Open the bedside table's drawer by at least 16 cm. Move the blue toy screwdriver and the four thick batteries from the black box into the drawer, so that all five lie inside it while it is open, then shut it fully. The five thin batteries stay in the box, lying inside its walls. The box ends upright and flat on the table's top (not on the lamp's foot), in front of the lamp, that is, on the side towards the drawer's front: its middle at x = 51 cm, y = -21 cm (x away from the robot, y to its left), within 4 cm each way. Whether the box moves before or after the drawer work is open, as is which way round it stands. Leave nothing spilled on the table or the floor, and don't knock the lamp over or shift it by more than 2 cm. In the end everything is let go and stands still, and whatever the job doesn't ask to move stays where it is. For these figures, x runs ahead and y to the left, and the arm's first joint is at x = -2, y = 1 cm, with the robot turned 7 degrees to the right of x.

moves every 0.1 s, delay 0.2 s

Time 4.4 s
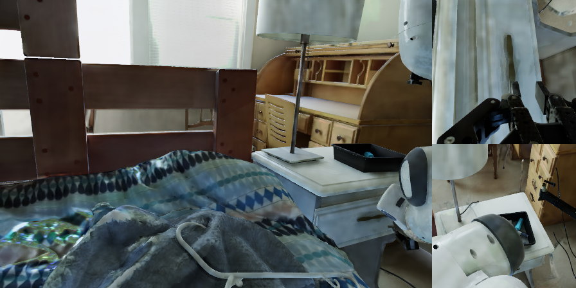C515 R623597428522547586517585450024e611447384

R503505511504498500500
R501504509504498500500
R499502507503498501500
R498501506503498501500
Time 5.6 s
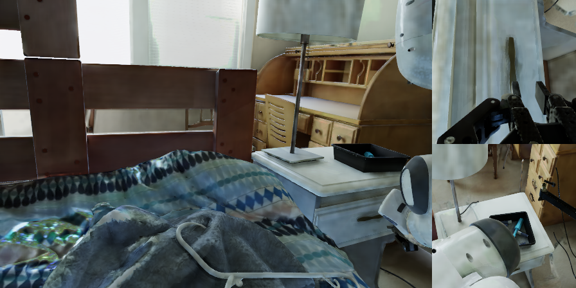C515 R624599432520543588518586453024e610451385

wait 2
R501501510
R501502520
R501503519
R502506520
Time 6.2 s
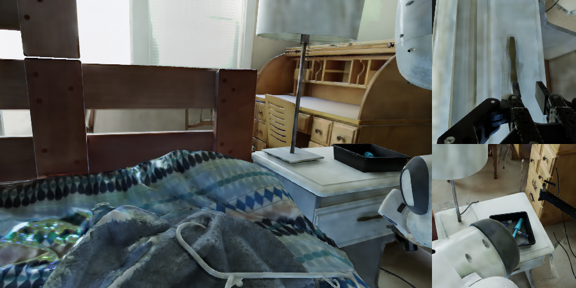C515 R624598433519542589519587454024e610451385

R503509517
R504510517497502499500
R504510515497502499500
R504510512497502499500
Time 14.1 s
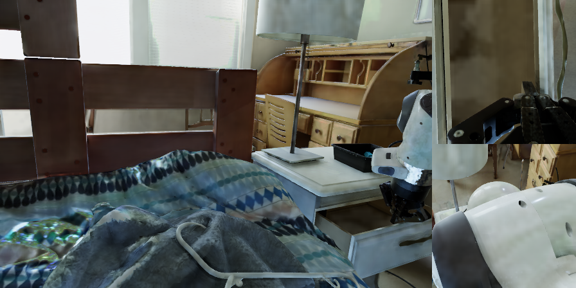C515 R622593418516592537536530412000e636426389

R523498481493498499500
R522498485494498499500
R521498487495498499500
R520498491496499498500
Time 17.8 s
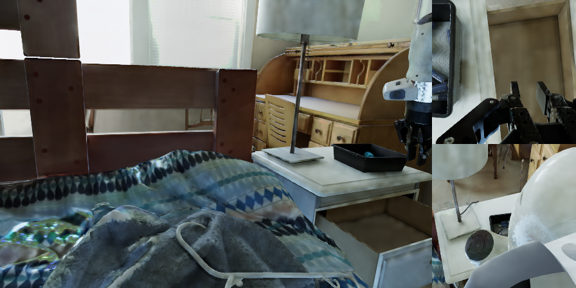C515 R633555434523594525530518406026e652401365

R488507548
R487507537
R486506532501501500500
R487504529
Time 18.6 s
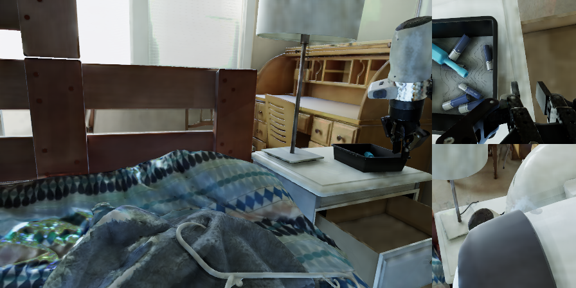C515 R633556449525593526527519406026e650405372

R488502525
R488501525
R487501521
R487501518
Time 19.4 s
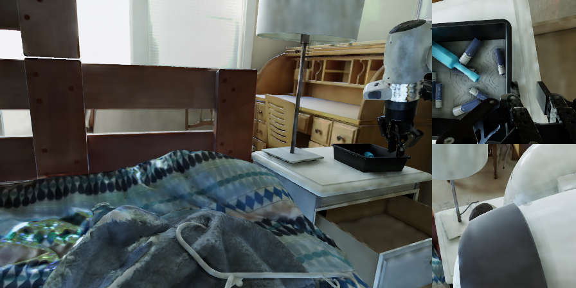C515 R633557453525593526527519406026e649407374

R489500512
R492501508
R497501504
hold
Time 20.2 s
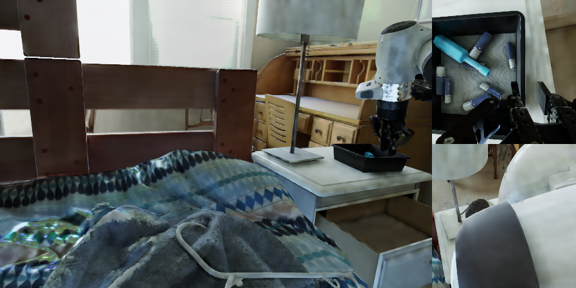C515 R630557457525593526526520406026e648409376

R500499498
R500499498
R500498498
R500498498
R500499498
R501510502501501499500
R502519504
R503526506
R502523508
R501523511
R500521513
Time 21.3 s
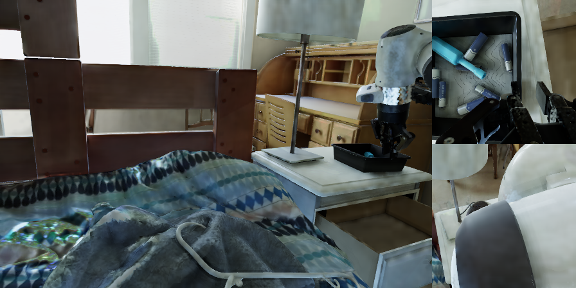C515 R631561456526593525526518405026e647410378

R501524512
R501523511
R500517511
R499515510
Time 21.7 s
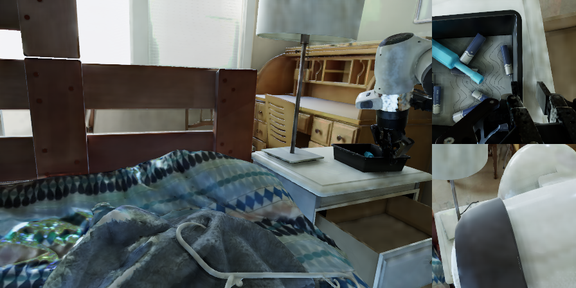C515 R632565457527593525526518405026e646413381

R499513510
R499514510
R499514509
R499512509
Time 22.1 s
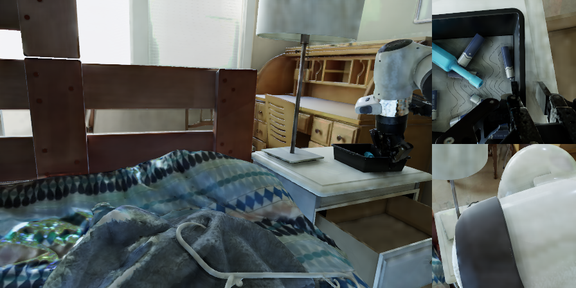C515 R633568458527593525526518405026e645415383

R498509508
R498507507
R498505507
R498505506
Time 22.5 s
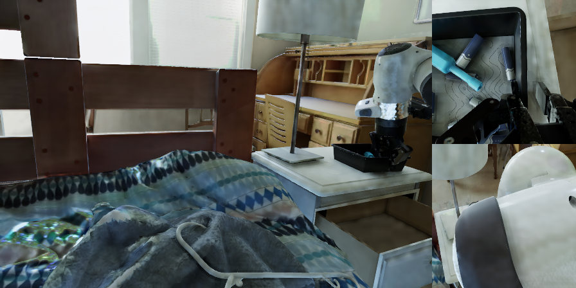C515 R633569459527593525526518405026e644416384

R498505505
R498504503
R499503502
R500501501500500500475
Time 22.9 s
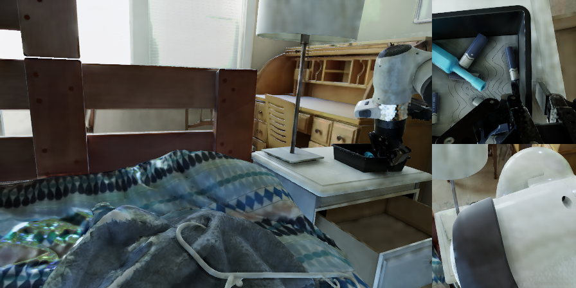C515 R633570460526593527526520405026e644417385

R500500501500500500475
R501499500500500500478
R501499500500500500488
R501499499499500500493
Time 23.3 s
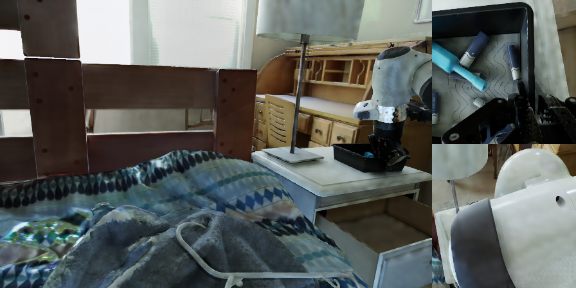C515 R632571461526593527526520406008e643418385

R501499499499500500493
R501499499499500500493
hold
hold
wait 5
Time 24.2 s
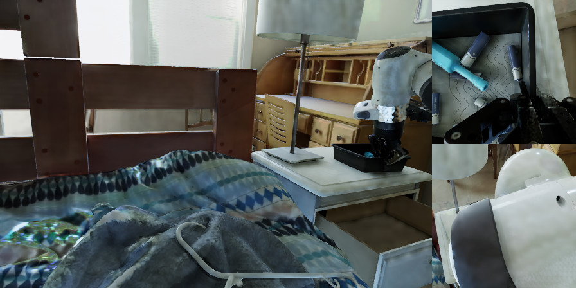C515 R633571461526593527526520405008e643418385

hold
hold
hold
R500493498
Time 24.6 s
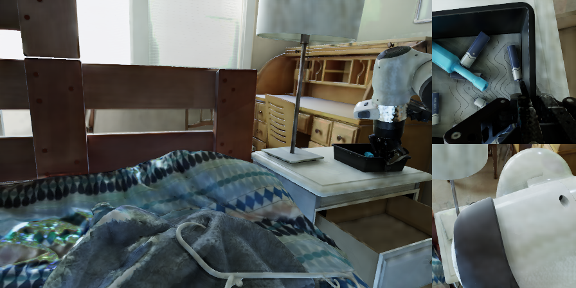C515 R633571461526593526526520405008e644418386

R500487498
R498477497
R497467496
R489466489501499501493
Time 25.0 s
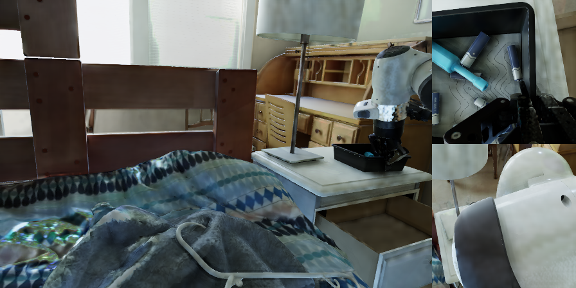C515 R633570461526593525526519405008e644417385

R481468481502498501493
R474475472502497501493
R469483466501497500493
R466487465502497500493
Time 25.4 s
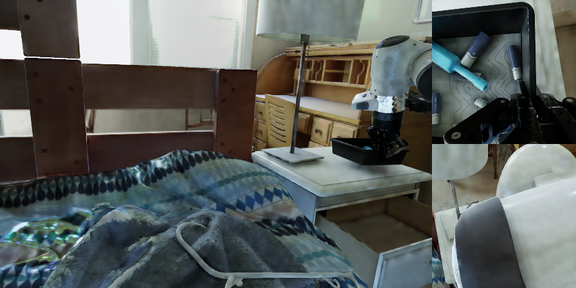C515 R628564458525593526528519406008e645413381

R465489466502498500493
R464490469503498500493
R465490471503498500493
R464489474504498500493
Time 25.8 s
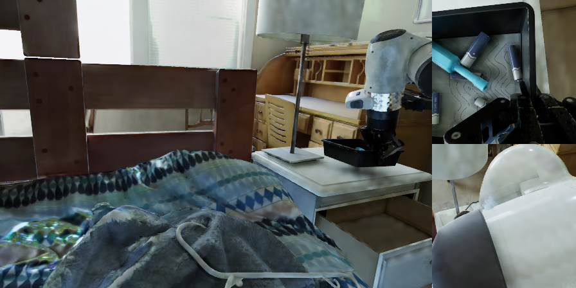C515 R618563447524594525532517407008e642411377

R464489475504497500493
R463490477504497500493
R463490478504497500493
R465493481504498500493
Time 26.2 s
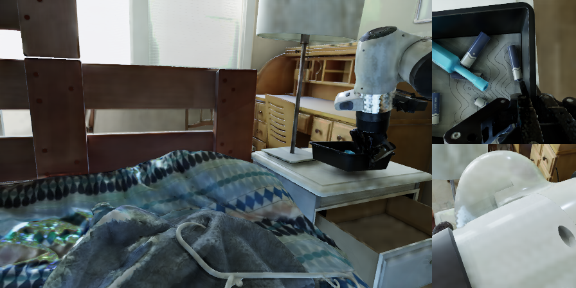C515 R606563439523594526536517408008e638410374

R469495484504498501493
R477496491504499501493
R485502497504500501493
R491507501504501500493
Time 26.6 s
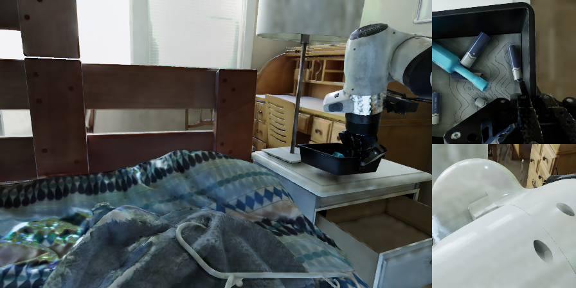C515 R597563432522594527539517410008e635410372

R494511504504502500493
R494512505504501500493
R493511507504501501493
R492510509504501501493
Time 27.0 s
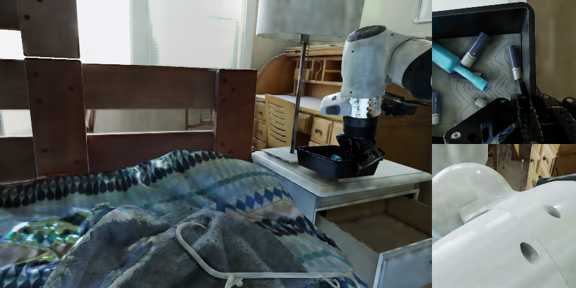C515 R596566430522594527539517410008e634411372

R492509510504501501493
R492509510504500502493
R493508510504500502493
R493508509504500502493
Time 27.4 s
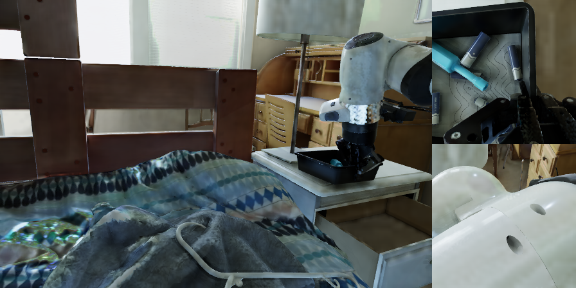C515 R596568430523593527539517409008e632413373

R494507508503500502493
R494507507503500501493
R494506507503500501493
R494506506503500501493
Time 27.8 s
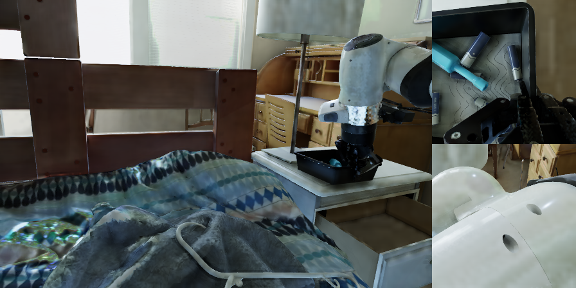C515 R596569431523593528539518409008e632413374

R494506506503500501493
R494506505
R496504504
R497503502501500501518
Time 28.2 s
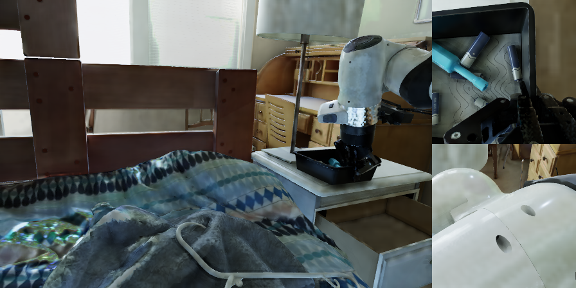C515 R595570432522593530538520410008e631414374

R499502501500500501518
R500502499499500501518
R501501499499500500508
R501499499
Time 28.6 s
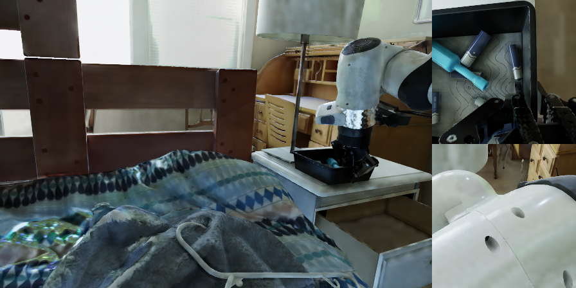C515 R594571433522593530539521410026e630415374

R501497499
R501497499
R501497499
R501497499
R501497499
R501497499
R501497498
R500497498
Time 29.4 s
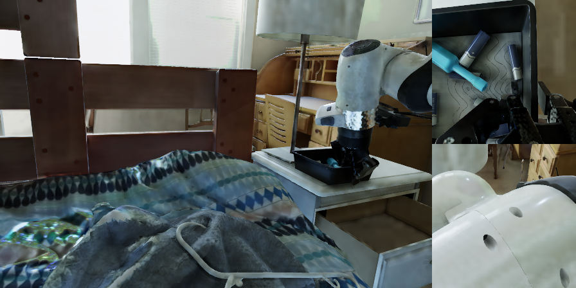C515 R594571433522593530538520410026e629415374

R501498498
R501498498
R502499498
R502500498
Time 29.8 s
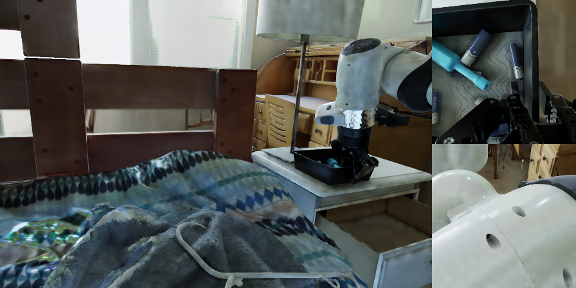C515 R594570433521593530539520410026e630415374

R503500498
R503500498
R503500498
R502499499
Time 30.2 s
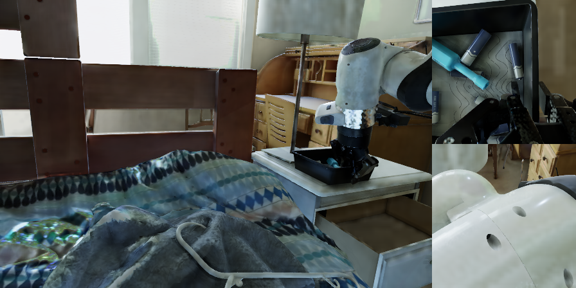C515 R594571433521593530539520410026e630415374

hold
hold
hold
hold
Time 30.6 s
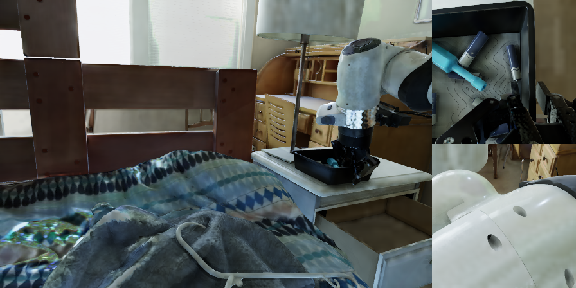C515 R594570432522593530539520410026e630415374

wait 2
R494478493
R489456485
R488449487501505502511
R491450492503510504511
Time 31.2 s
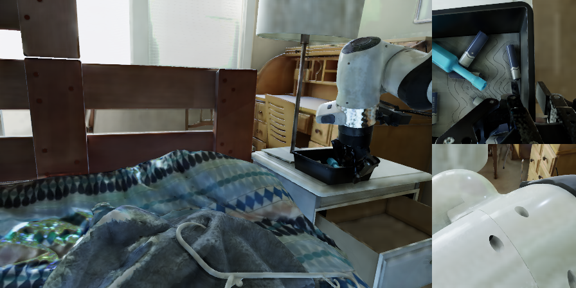C515 R593568431522593529538519409026e632412372

R498466500503517506508
R503482505503521507500
R504495509503525508500
R503502512504527509500
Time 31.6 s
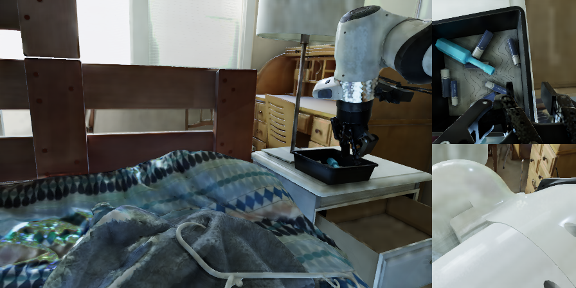C515 R590554430522593529526523406037e636406366

R501504515504528509500
R498504518504528509500
R496504520505528510500
R494504523505528510500
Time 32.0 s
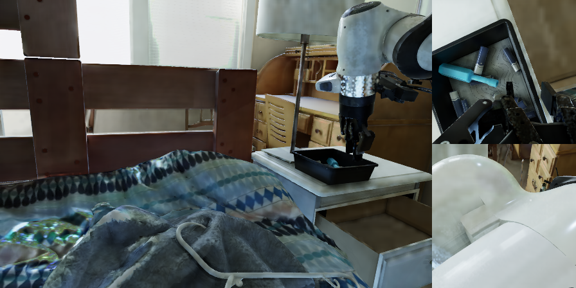C515 R593554431522594525498526403037e637405366

R493506523505528510500
R492507524505528510500
R492509525505528511500
R492510525505528511500
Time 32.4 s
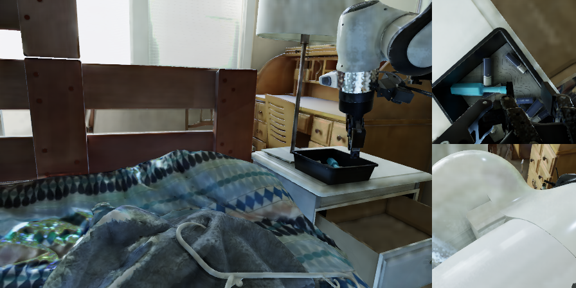C515 R593553435521595522470528409037e638406366

R493511526505528510500
R493510526505528510500
R493510526505528510500
R492510526505528510500
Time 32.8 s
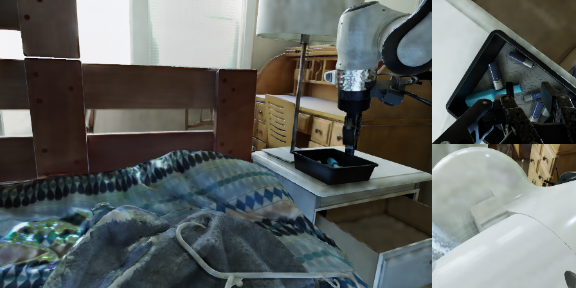C515 R594553439518596520445527421037e638407368

R493511526505528510500
R493511526506528510500
R494511527506529509500
R494511526506529509500
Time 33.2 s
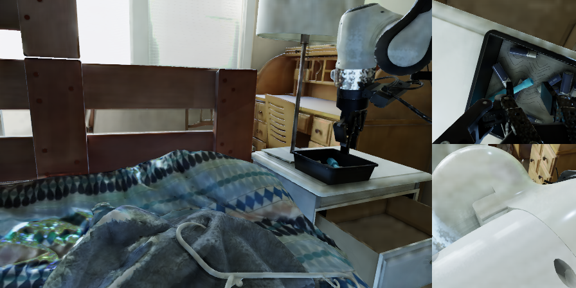C515 R593553443515597519423523440037e637408369

R493511526505528509500
R493511526505528509500
R493511526505528509500
R493511527506528509500
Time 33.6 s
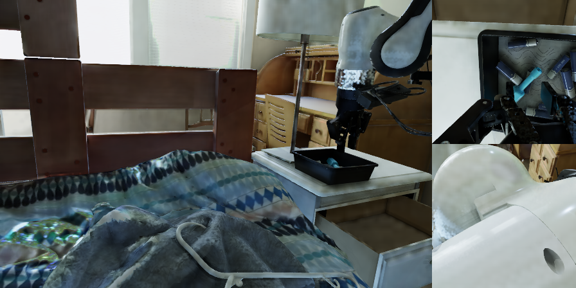C515 R594554447512598518408517465037e637409371

R494511526506526508500
R494511524505524507500
R493511522505520506500
R493510521505519506500
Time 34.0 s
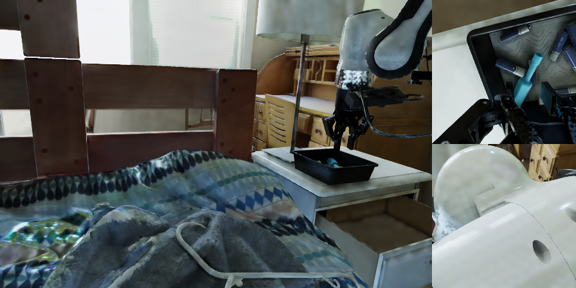C515 R594555451508598518401510490037e636410372

R493510522505519506500
R494510521505519505500
R494510519504514504500
R494509516503509502500
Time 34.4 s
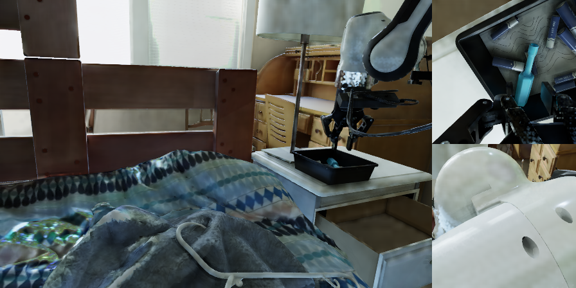C515 R594556454506598519400505509037e635411373

R494508514503505501500
R494508513503503500500
R495507513503502500500
R495507513503502500500
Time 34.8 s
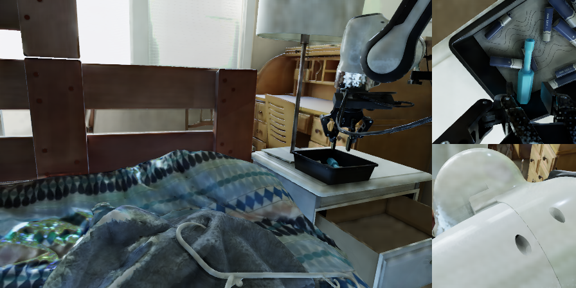C515 R594556455506598519401503515037e634412374

R496507511
R497506508
R498504505
R499501502
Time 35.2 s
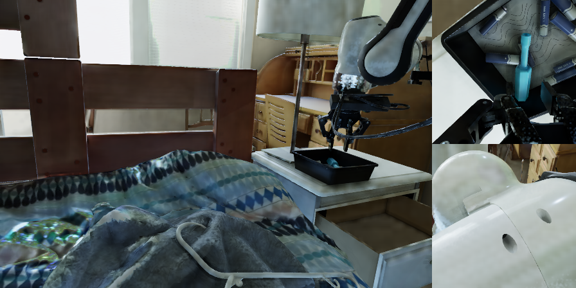C515 R592558457506598521401502517037e632413374

hold
R501497499
R502497499
R502497498
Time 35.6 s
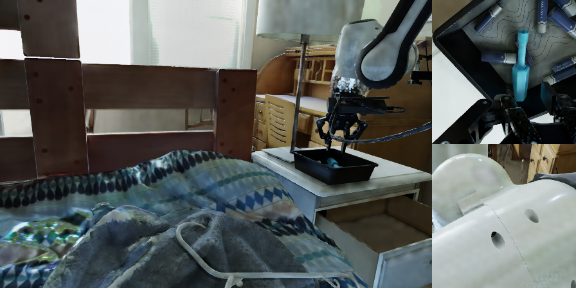C515 R592559458506597522401502517037e631415375

R502497498
R502497498
R502497498
R502498498
R501498498
R502498497
R502499497
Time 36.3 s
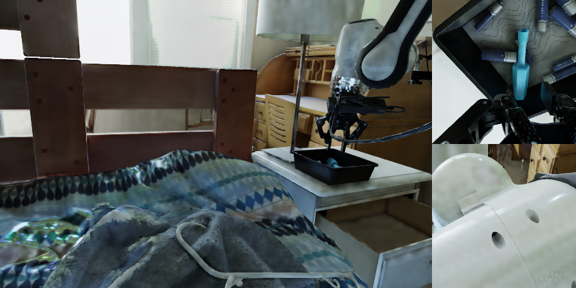C515 R592558458506597522401502516037e631415375

R502500497
R502500497
R501500498
hold
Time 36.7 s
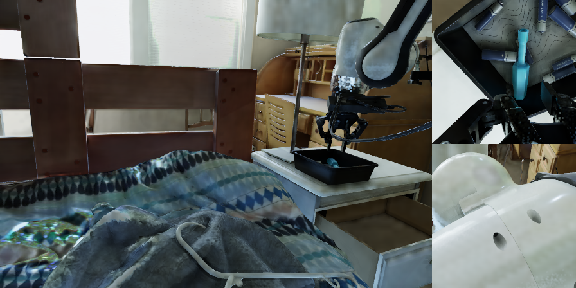C515 R592558458506597522401502516037e632414375

hold
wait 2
R499503502500502493500
R497505503501504486500
R497512506502503487500
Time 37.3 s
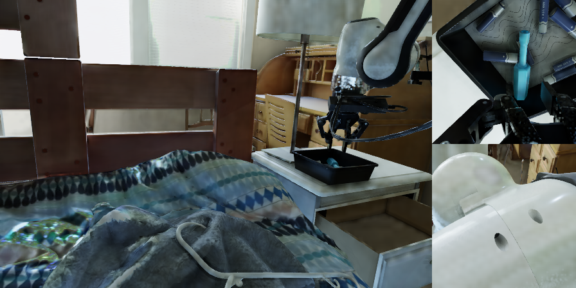C515 R593558457507597521401503517037e631414374

R493519511502502491500
R494521512502500495500
R500525515501500497500
R501524516
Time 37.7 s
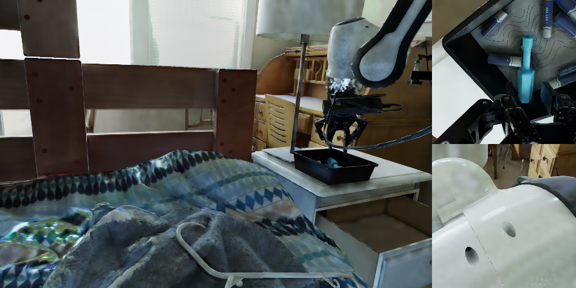C515 R592560456516596522403512519037e627416373

R499522516
R496521515
R495517513
R495516513
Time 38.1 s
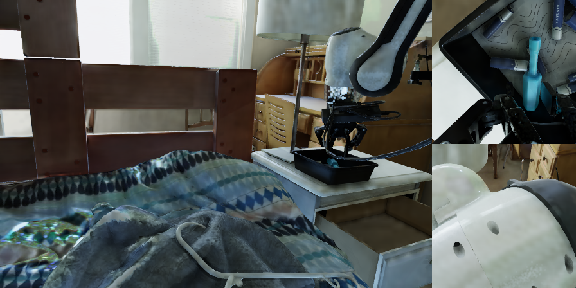C515 R595564457518596521403514520037e625419375

R495516513
R495516513
R495516513
R494515512
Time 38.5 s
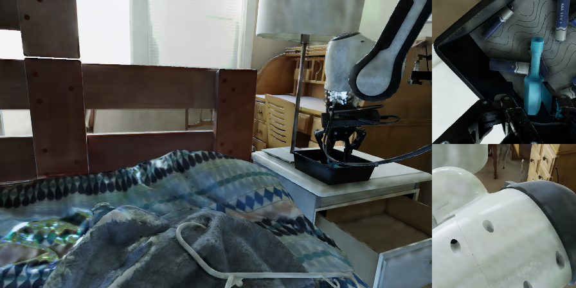C515 R595566458519596521403514520037e624420376

R494513511
R494511511
R494509510
R495509510
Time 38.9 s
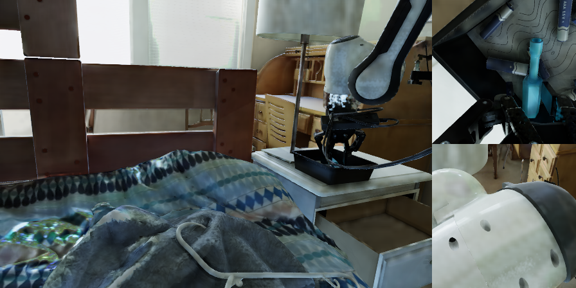C515 R595568459519596521403514520037e624422377

R495508509
R497507507
R498504504
R499501501500500500464
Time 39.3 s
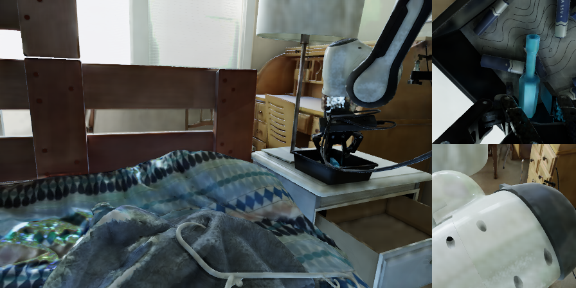C515 R594570461518596523403514519037e623423378

R499499499500501500464
R500497498500501500467
R500498497499501500477
R501498497499500500478
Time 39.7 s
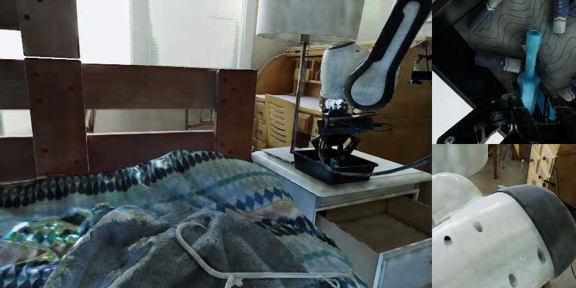C515 R593570462518596523403514519023e622425379

R501498497499500500478
R501498497
R501498497
R501498497
